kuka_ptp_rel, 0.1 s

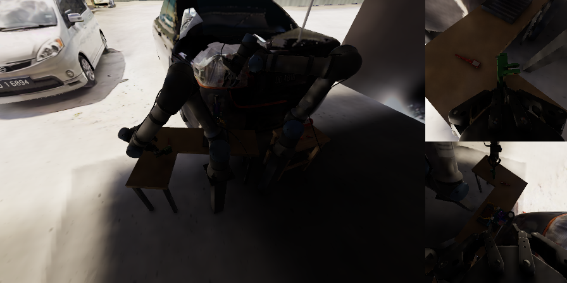R joints -44 -78 -105 -66 104 305, 395 47 952, 7 41 -91, 97 18 15, 50. L joints -17 -114 -114 -68 75 -211, 312 584 585, 12 -48 -87, -96 -27 2, 9. Camera -509 482 1448, 66 -24 -71, -35 -94 0

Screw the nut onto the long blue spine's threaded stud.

R: PTP_REL {A1 0.39, A2 -0.58, A3 0.73, A4 -0.81, A5 -0.74, A6 1.33}
R: GRIP(49.8)
L: GRIP(0.3)
